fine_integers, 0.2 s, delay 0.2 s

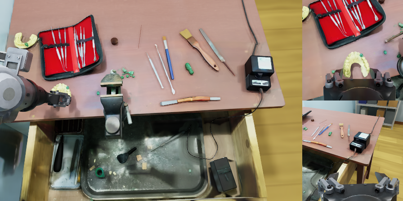R 295 -450 106, 74 31 -60, 39 -92 0, 90. L 463 223 52, 34 -7 -94, -23 -97 -1, 66. Camera 169 -25 719, 38 -2 -93, -6 -100 0
29450,-44971,10596,-26083,-5354,-13058,8980,46299,22339,5205,30386,-3607,5394,6583

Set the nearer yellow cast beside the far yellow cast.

29450,-44971,10596,-26083,-5354,-13058,8980,51281,27852,5430,30602,-2574,5434,2486
